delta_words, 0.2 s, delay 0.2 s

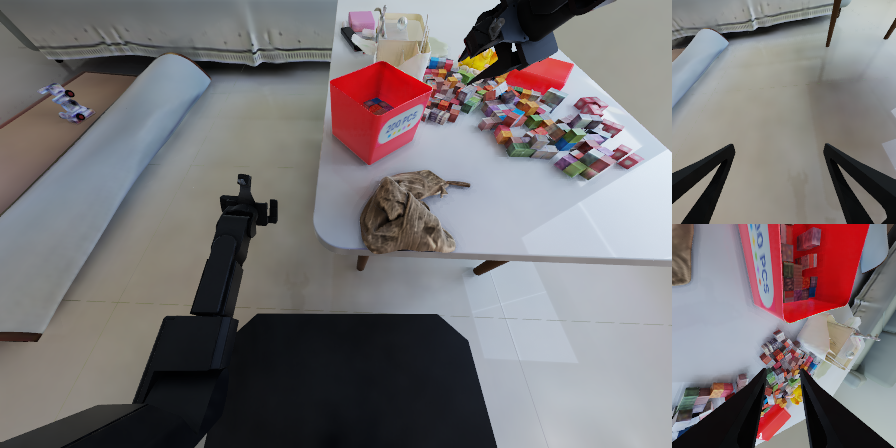R 226 179 411, -27 82 50, -44 -56 70, 38. L -244 514 383, -7 53 85, 99 15 -1, 99. Base. Camera 320, -1 86 51, 100 1 0

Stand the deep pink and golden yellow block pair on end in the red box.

R right 34 down 9 near 2 tipaway 4 ccw 12 tipright 9 open 1 L right 0 B500500500
